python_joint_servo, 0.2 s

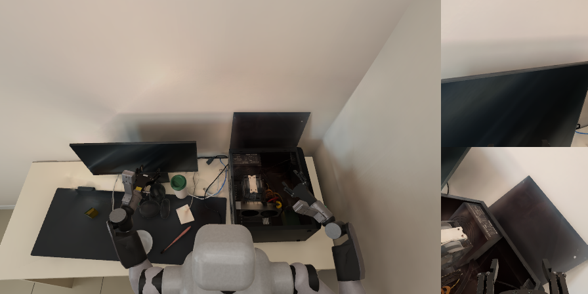R joints -50 45 45 -128 17 -11 28, 394 -290 310, 87 49 -9, 41 -58 70, 64. L joints 6 13 -30 -126 -6 46 -42, 472 319 269, 94 -25 -24, -26 -97 0, 70. Camera -82 39 1333, 53 -3 -85, -3 -100 2
right.servo_j([-0.867, 0.781, 0.794, -2.238, 0.304, -0.190, 0.481])
right.gripper.move(0.064)
left.servo_j([0.106, 0.220, -0.515, -2.204, -0.110, 0.810, -0.738])
left.gripper.move(0.070)

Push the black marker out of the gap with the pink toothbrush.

right.servo_j([-0.723, 0.856, 0.592, -2.183, 0.068, -0.384, 0.296])
right.gripper.move(0.063)
